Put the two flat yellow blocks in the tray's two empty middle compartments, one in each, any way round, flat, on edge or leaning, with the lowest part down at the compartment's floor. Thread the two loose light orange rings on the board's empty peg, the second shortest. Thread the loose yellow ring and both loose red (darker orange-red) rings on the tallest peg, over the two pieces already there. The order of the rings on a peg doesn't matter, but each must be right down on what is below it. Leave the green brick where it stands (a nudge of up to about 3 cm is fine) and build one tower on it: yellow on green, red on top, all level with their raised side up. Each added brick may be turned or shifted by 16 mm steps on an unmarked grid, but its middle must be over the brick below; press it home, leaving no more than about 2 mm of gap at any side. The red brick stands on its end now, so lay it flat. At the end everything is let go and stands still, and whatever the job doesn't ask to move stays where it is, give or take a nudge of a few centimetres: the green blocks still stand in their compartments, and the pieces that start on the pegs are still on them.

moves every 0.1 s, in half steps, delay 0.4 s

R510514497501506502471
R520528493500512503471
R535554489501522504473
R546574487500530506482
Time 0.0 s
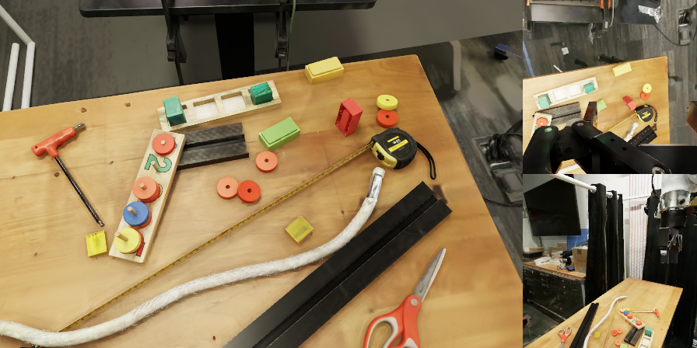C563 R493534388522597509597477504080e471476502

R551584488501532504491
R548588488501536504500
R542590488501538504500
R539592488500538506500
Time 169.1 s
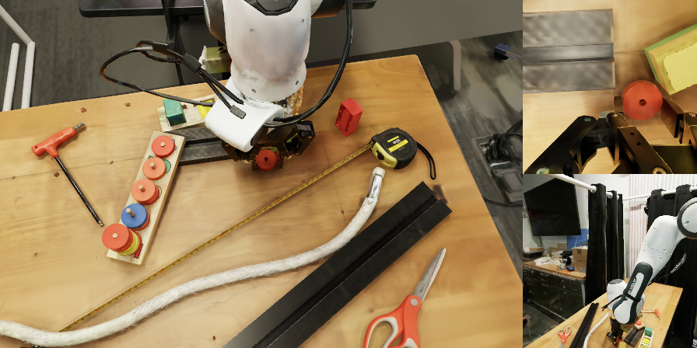C563 R499649330500600501599500511035e481498404

R502486499
R502472499
R493440498499502498490
R483414499496504498490
R453396501496508498490
R429386503497512497490
R416404506499512496490
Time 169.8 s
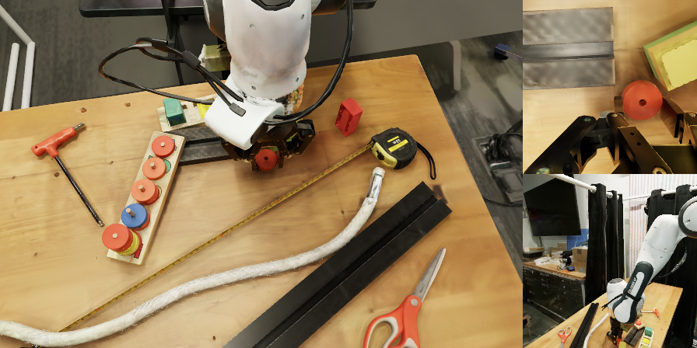C563 R499647330500600500599500511035e480496405

R413422509500510494490
R421444509502506496490
R424462507502504496490
R425474501500504494490
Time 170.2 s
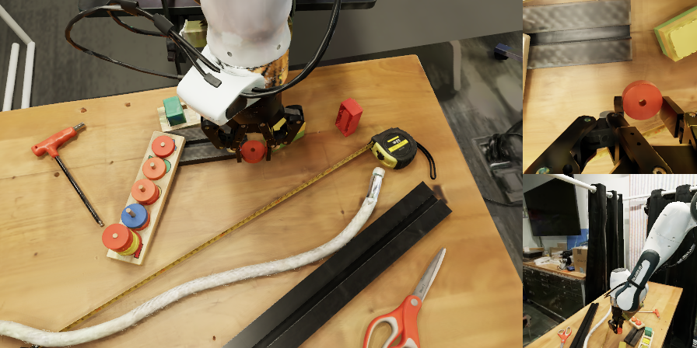C563 R492634326500600494600500506035e477489412

R423480500500504494490
R420494495499504493490
R418506494499504493490
R421516491498504494490
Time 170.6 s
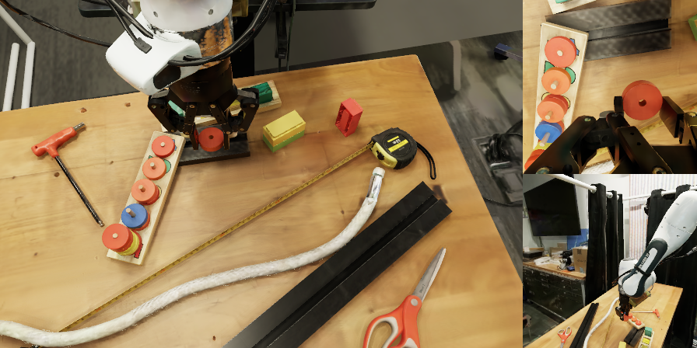C563 R476625326500600491600500499035e471484418

R450516490
R468532488496500495490
R481546487496500495490
R485554486496500495490
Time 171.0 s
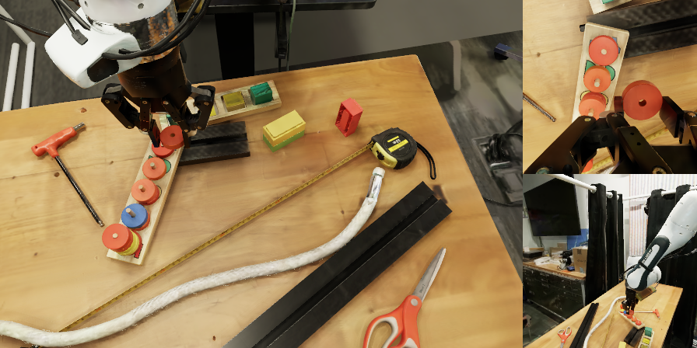C563 R464624326501600490600498495035e468483419

R483554486
R484548485499500496490
R486536483
R492532481497498497490
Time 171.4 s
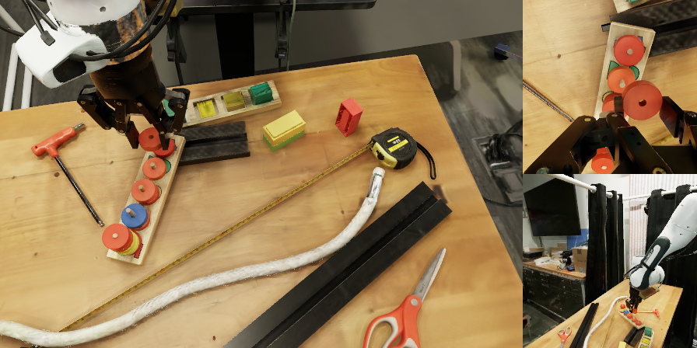C563 R457626326501599489600498493035e465484419

R496528480
R497530479497498497490
R497534481
R497532481
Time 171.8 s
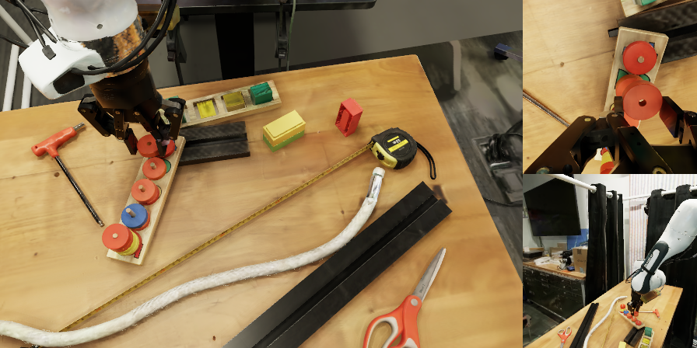C563 R455631326502599488600497491035e463487416

R497528481
R497522481
R497516479
R497514479
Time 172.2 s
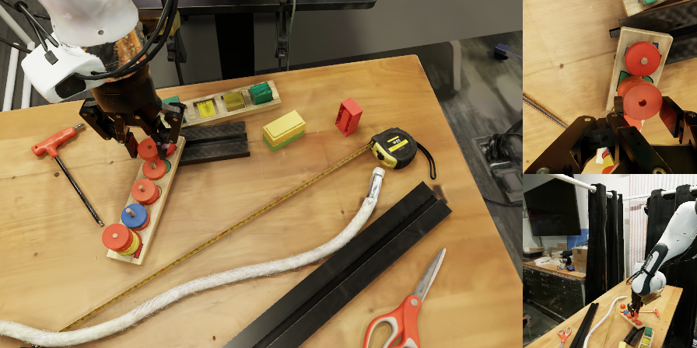C563 R455633326502599487599497491035e463488414

R497514479
R497514481
R499514483
R498510488
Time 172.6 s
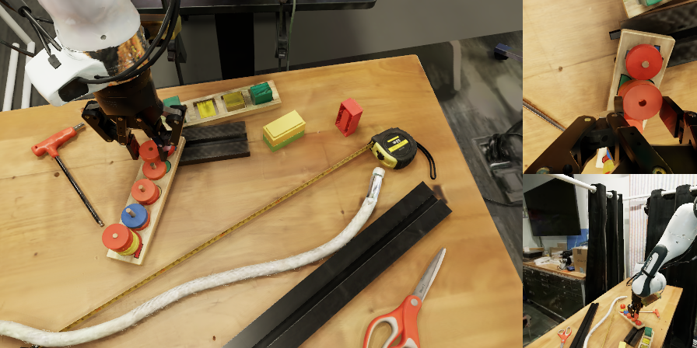C563 R455635326502599487599497490035e463489413

R499506493
hold
hold
R500496503
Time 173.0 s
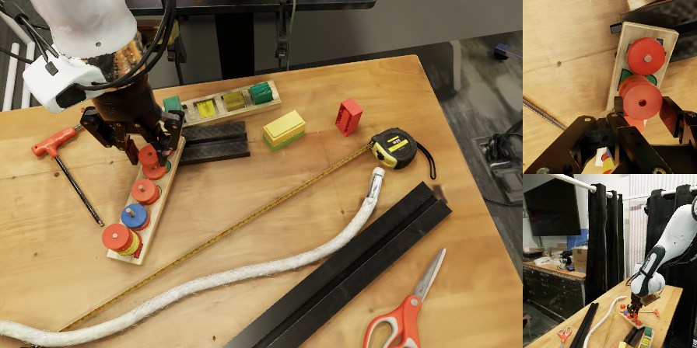C563 R455636324503599487600496491035e462490412

R501496504
R501496504
R501496504
R501496504
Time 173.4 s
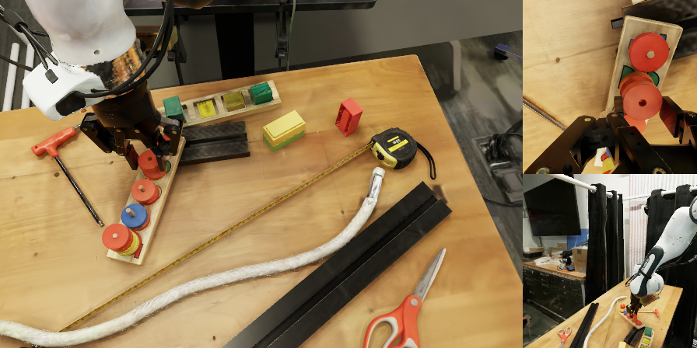C563 R454637323503599487600495492035e462491411

R501496504
R501496504
R501496504
R501496504
R501496504
R501496504
R501496504
R501498504
R501498504
R501500504
hold
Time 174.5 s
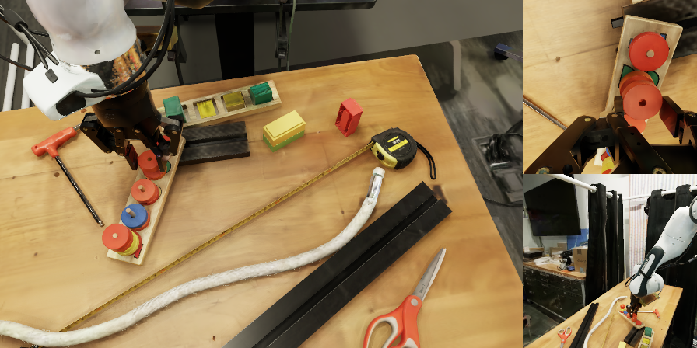C563 R455637323503599487600496492035e462491411

hold
hold
R500502500
R500504500
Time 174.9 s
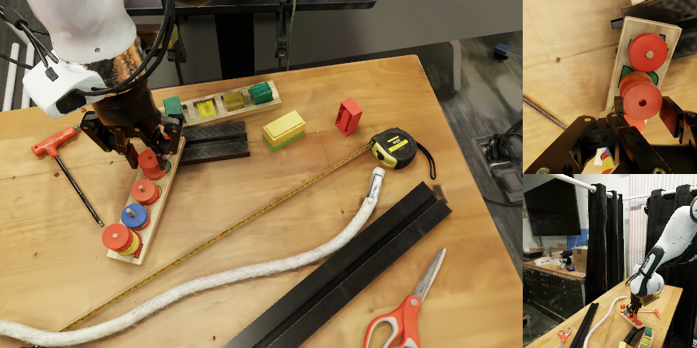C563 R455636324503599487600496492035e462490411

R500506497
R500508497
R500510497
R500512494
R500514494
R500514494
R499516493
R499516493
R501518492
R501518492
R501518492
R501516492
R501516492
R499514490
R498510488
R498508488
R498508491
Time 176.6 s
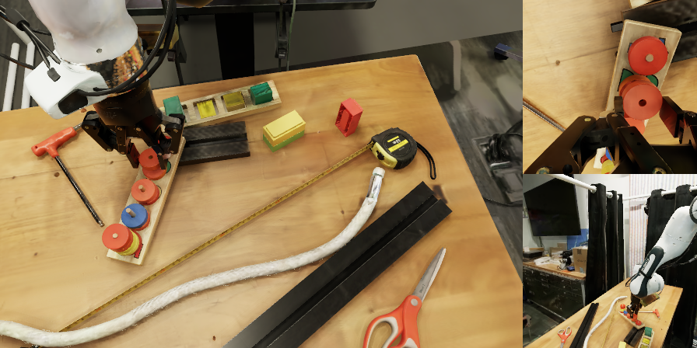C563 R455637324503599487600496492035e462491411

R499508496
R499508498
R500506500
R501506502
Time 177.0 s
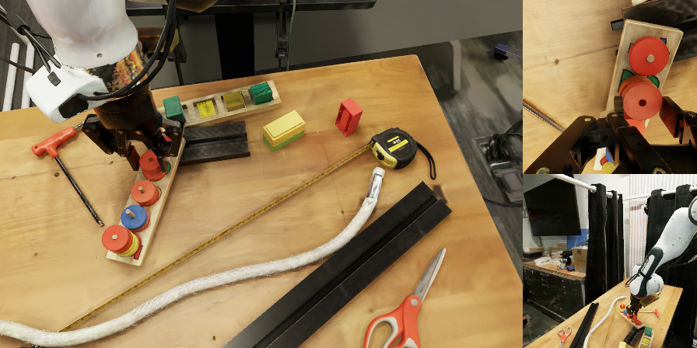C563 R455638323503599487600496492035e462491410

R501506502
R500498503
R500490503
R500490500497502500490
R500490500
R500490500
R500490500
R500490500
R500490500
R498492501
R500492503
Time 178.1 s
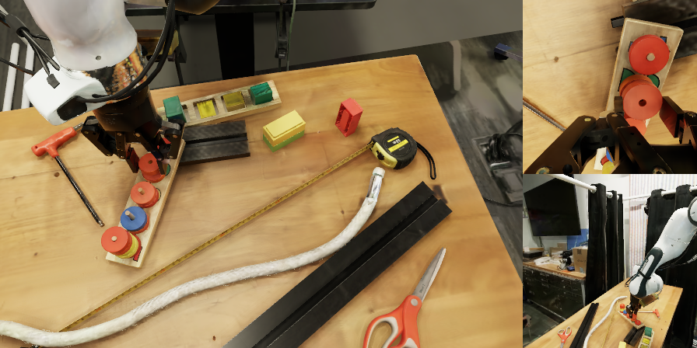C563 R455638323503599487600495491035e462492410

R501492504
R501494504
R501494507
R501494507
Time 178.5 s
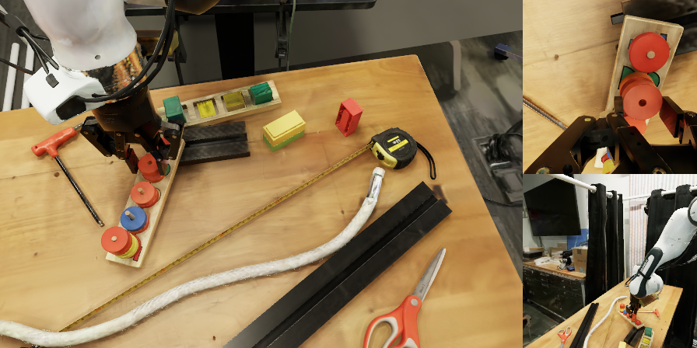C563 R454638322503599486600495491035e462492410

R501494504
R500494503
hold
hold
hold
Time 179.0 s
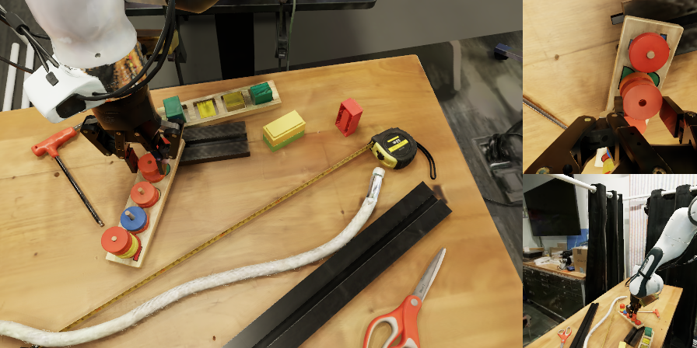C563 R454637322503599486600496491035e462491410

hold
hold
hold
hold
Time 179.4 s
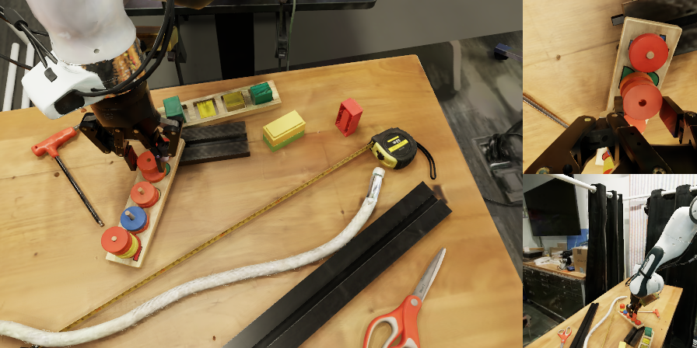C563 R454637323503599486599495491035e462491411

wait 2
R502502499
R502504499
R502506499
R502508499
R500510497
R500512497
R499514496
R499516496
R500516494
R499516493
R498514491
R499514490
R498512488
R498512488
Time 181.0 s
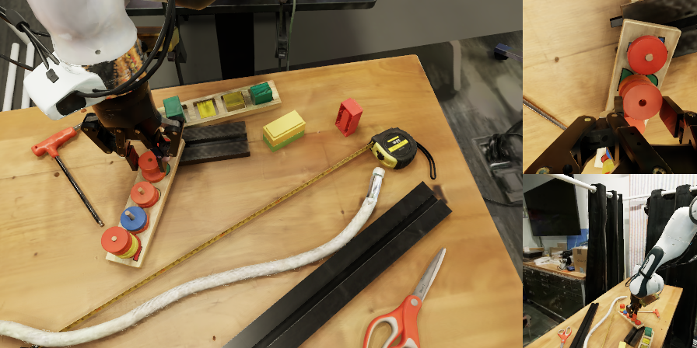C563 R455637323503599486599495491035e462491411

R498512488
R498512488
R498510488
R499508490
R499508493
R499508496
R500508500
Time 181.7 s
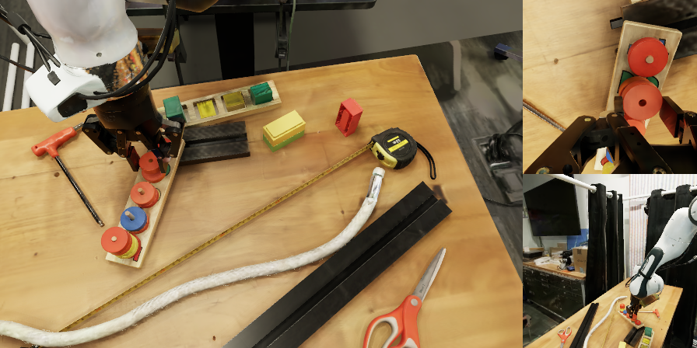C563 R455638323503599486599495491035e462492410

hold
hold
R500494500
R500494500
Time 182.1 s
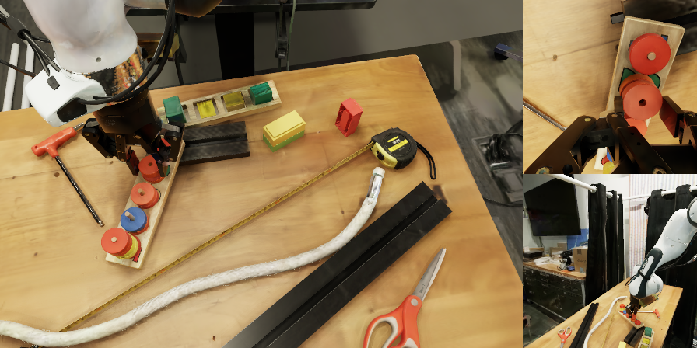C563 R455639322504599486599495491035e462492409

R500494500
R500494500
R500494500
R500494500
R498496501
R498496501
R498496501
R498496501
R498496501
R498496504
R498498504
R498500504
R500500506
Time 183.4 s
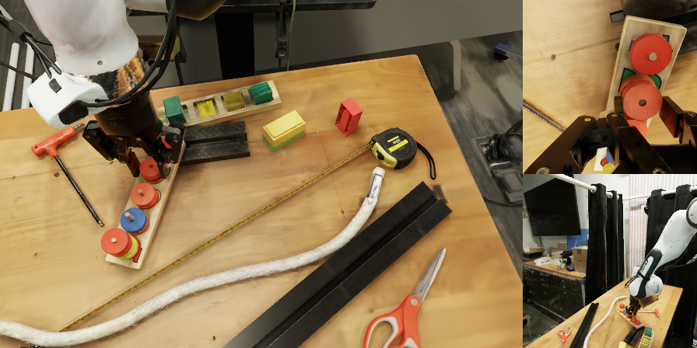C563 R455639321504599486599495491035e462493409

R500500506
R500506506506500500490
R501510504513500500490
R502512506523498499490
R503514503529498497490
R500514497531498497490
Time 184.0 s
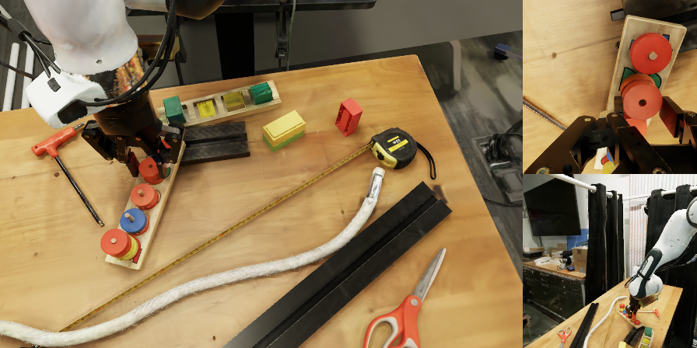C563 R454639321503599485599495491035e462493409

R498516491531500497490
R497520490524500498490
R495522488516502500490
R497522490508502501490
